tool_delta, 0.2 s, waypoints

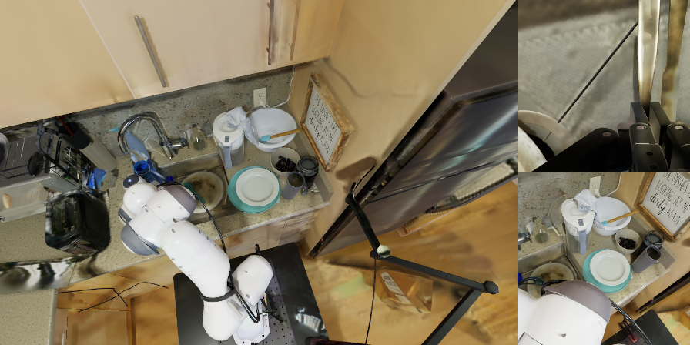R -529 1227 482, -1 100 0, -99 -1 -12, 9. Camera 1309, 0 86 51, 100 0 0

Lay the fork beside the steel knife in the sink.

R501507540502502501491
